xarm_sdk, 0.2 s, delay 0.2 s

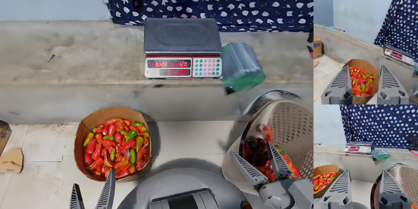R 332 -251 547, 93 1 -38, 1 -100 -1, 119. L 336 261 542, 93 0 -36, 12 -94 31, 119. Base. Camera 267 78 1117, 45 -9 -89, -19 -98 0
right.set_servo_cartesian([332.1, -251.1, 546.7, -179.1, -68.0, -0.1])
right.set_gripper_position(843)
left.set_servo_cartesian([335.8, 261.4, 542.1, 139.2, -61.3, 44.6])
left.set_gripper_position(845)
base.move(0.0, 0.0, 0.0)

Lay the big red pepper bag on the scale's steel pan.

right.set_servo_cartesian([329.4, -260.5, 542.9, -183.1, -67.1, 4.2])
right.set_gripper_position(798)
left.set_servo_cartesian([335.7, 261.4, 542.2, 139.2, -61.3, 44.6])
left.set_gripper_position(843)
base.move(1.9, -0.1, 0.0)
